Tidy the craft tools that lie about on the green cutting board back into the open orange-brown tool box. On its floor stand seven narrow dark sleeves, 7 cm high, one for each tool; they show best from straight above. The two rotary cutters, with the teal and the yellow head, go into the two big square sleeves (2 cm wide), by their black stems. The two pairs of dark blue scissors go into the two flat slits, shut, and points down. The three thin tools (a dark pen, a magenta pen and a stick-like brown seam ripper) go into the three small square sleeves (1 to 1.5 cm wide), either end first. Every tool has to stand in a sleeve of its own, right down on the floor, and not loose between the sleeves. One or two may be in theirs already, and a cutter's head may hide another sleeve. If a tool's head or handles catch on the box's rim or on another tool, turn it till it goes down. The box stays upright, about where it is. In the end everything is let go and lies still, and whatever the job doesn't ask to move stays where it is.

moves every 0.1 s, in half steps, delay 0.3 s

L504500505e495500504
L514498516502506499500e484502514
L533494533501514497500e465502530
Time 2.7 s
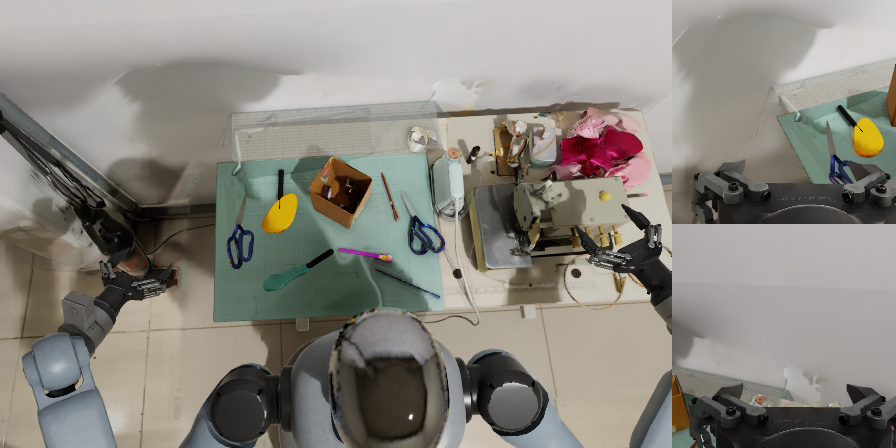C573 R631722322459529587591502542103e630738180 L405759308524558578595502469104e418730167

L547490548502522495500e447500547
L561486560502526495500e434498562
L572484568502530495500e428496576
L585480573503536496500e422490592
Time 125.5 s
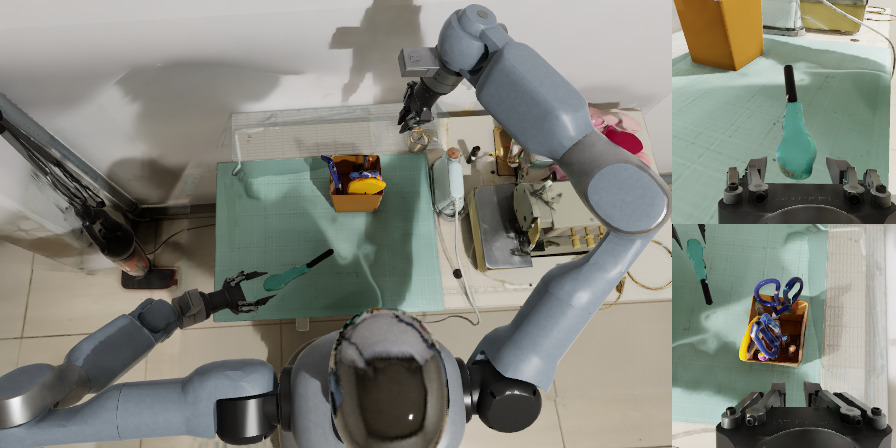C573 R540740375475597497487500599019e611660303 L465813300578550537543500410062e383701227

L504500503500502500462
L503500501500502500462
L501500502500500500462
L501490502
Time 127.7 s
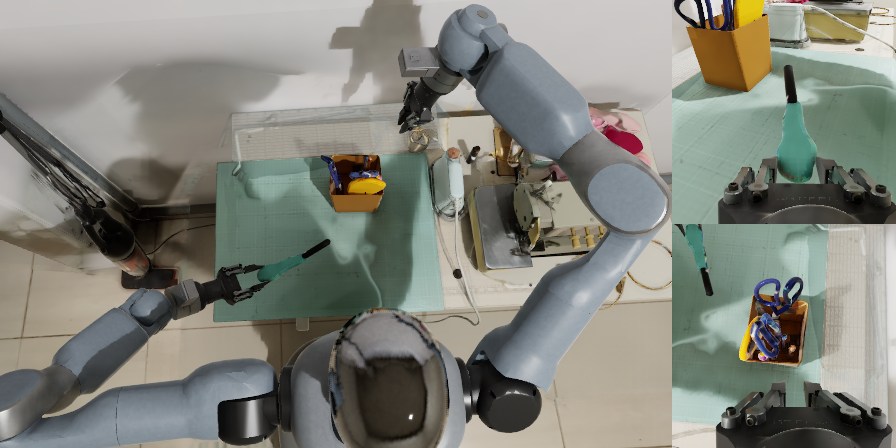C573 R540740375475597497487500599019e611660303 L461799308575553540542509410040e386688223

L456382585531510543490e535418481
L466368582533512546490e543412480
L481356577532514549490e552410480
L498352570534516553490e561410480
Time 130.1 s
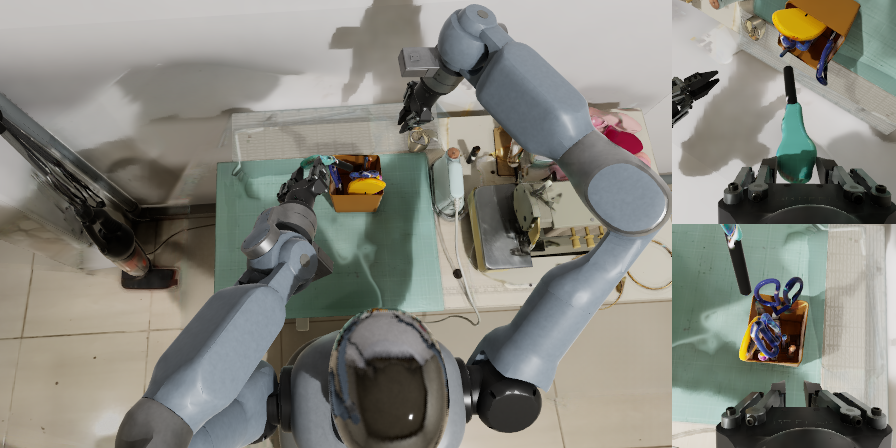C573 R540740375475597497487500599019e611660303 L493713343508560580417548473040e450627212

L505492515504504503490e500498509
L510478531509510505490e499496516
L514468544513514505490e499494525
L518462556517518508490e498492534
L523460562519522511490e500492542
L527458567521524512490e499492549
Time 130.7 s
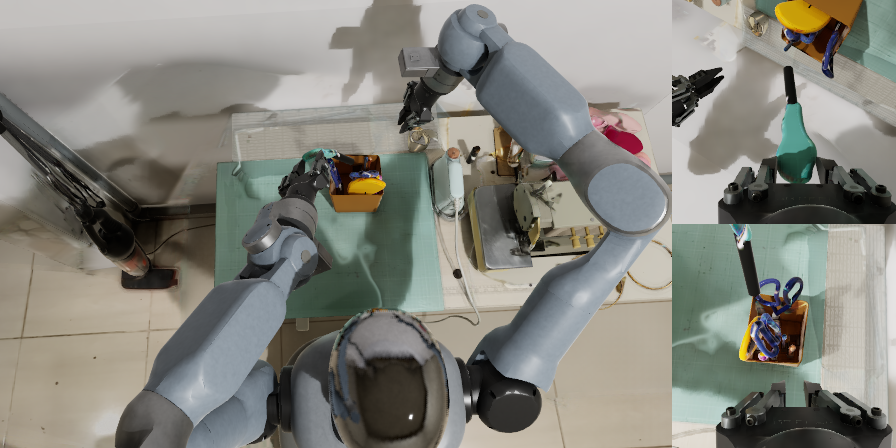C573 R540740375475597497487500599019e611660303 L495710348512556582414547480040e450626215

L533458571521528512490e500492555
L537464569520532515490e500494560
L538470566519534517490e499496564
L542482560518536520490e498498567
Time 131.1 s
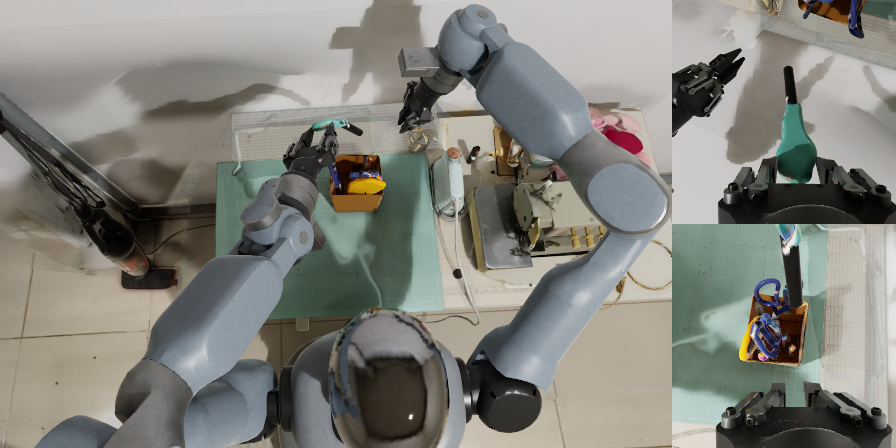C573 R540740375475597497487500599019e611660303 L501702361523545586408540504040e449625224

L543496553517538523490e500500571
L540512543516540524490e500504571
L538528533511542524490e500506571
L531542523507542525490e499510569
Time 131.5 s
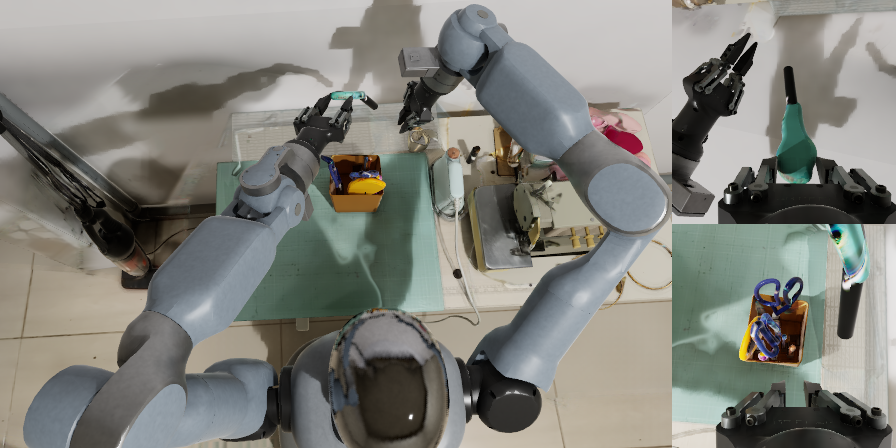C573 R540740375475597497487500599019e611660303 L511698372540538583409523534040e449624237

L522554514506542526490e498512567
L513566505503540525490e499514564
L505576497499538527490e500516562
L498580490497536526490e500516557
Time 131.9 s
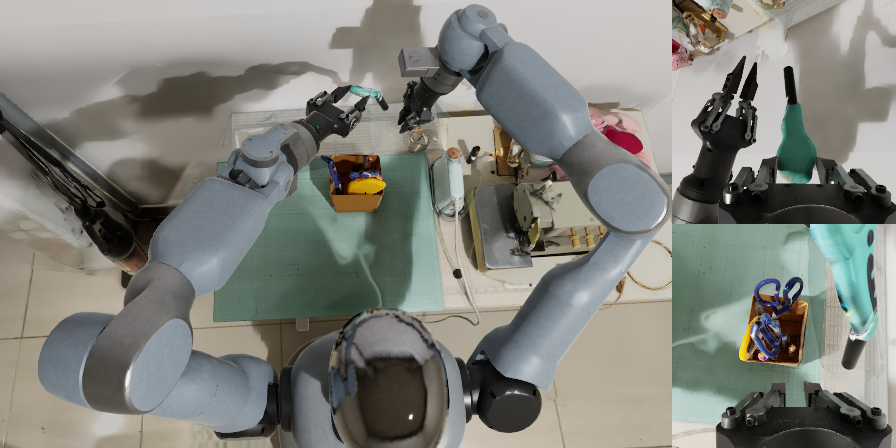C573 R540740375475597497487500599019e611660303 L518706376558542570422504562040e449626251

L490578487496534524490e500518551
L482574484495530522490e499516545
L480566485493524519490e500514538
L481554487494518516490e501512530
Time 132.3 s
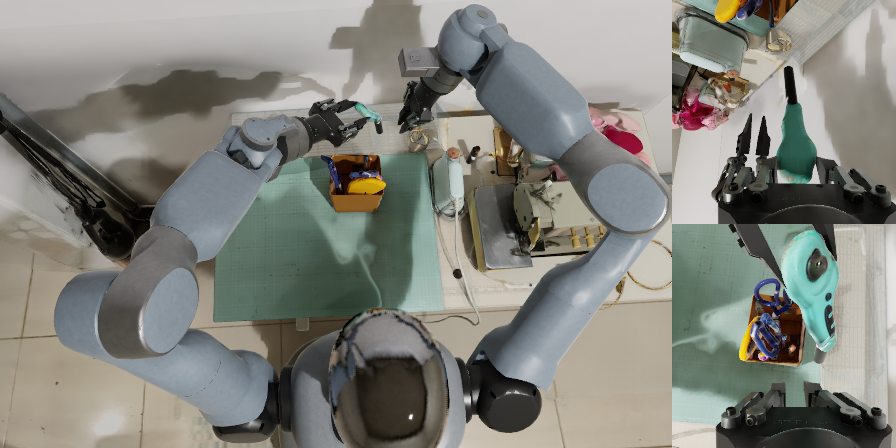C573 R540740375475597497487500599019e611660303 L519723373566555552443492581040e449629262

L484540490497514512490e499510522
L488524494499508507490e500506513
L495510498e501502506
hold
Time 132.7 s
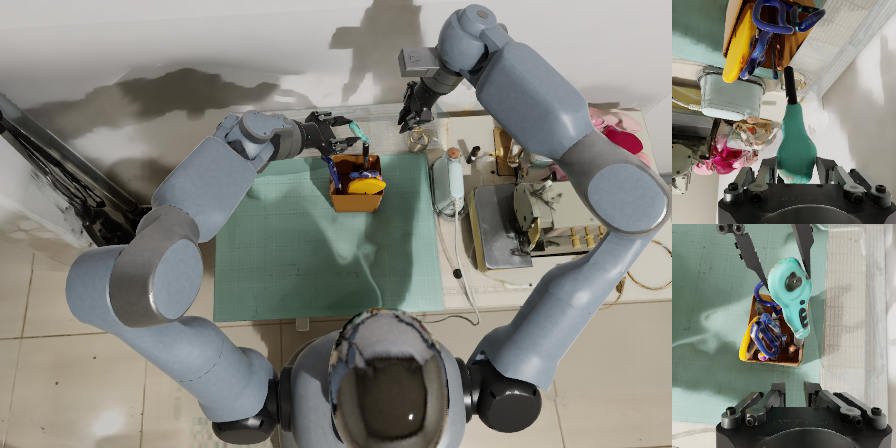C573 R540740375475597497487500599019e611660303 L516734370565564540456489589040e449631268

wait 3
L496512502498500501490
L495524503
L495528503498498501490e466518516
L495526503e458520513
